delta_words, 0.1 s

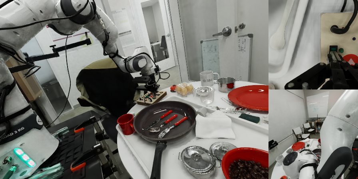R 36 396 859, 4 100 3, -71 1 71, 0. Camera 450, -10 34 93, 96 28 0

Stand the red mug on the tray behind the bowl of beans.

R right 1 up 21 away 1 tipnear 1 open 1
